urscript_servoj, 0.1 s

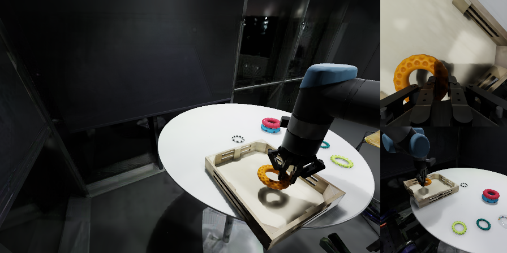R joints -175 -80 128 -137 -90 60, 425 169 81, 0 0 -100, -82 -58 0, 15. Camera 292 558 430, 76 -43 -49, -50 -87 -2
servoj([-3.0597, -1.3983, 2.2253, -2.3951, -1.5705, 1.0387])
rq_move(211)

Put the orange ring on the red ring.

servoj([-3.1383, -1.3351, 2.1198, -2.3515, -1.5710, 0.9601])
rq_move(255)
